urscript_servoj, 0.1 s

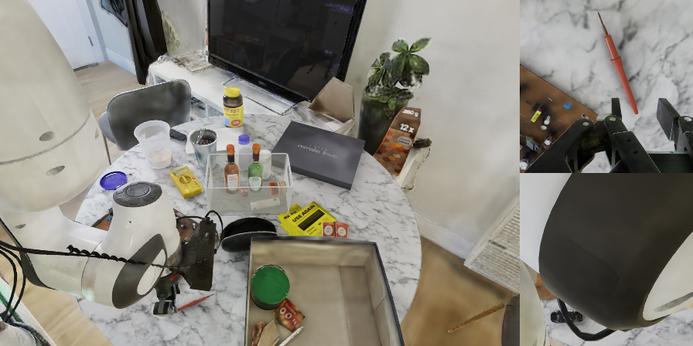R joints -52 17 11 -161 -62 177 -109, 280 -143 63, -1 -1 -100, -78 -62 1, 40. Camera 133 -471 745, 60 42 -68, 59 -80 3
servoj([-0.9102, 0.3004, 0.2000, -2.8086, -1.0785, 3.0897, -1.8964])
rq_move(140)

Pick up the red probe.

servoj([-0.8964, 0.3404, 0.1831, -2.7779, -1.1082, 3.1047, -1.8761])
